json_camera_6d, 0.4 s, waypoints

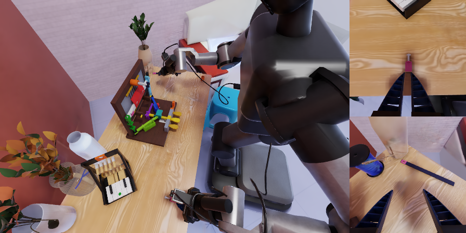R -75 -312 1067, -38 -3 93, 86 -37 34, 73. L 21 377 643, -55 33 77, 27 -80 54, 14. Camera 796, -1 -56 -83
{"right": {"position": [-0.075, -0.312, 1.067], "rotation": [-0.332, -0.928, -0.167, 0.864, -0.371, 0.341], "gripper": 0.073}, "left": {"position": [0.021, 0.377, 0.643], "rotation": [-0.793, -0.502, -0.345, 0.271, -0.798, 0.538], "gripper": 0.014}}

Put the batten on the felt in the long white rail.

{"right": {"position": [-0.030, -0.355, 1.141], "rotation": [0.455, -0.822, 0.344, 0.854, 0.512, 0.095], "gripper": 0.074}, "left": {"position": [0.021, 0.377, 0.643], "rotation": [-0.793, -0.502, -0.345, 0.271, -0.798, 0.538], "gripper": 0.013}}
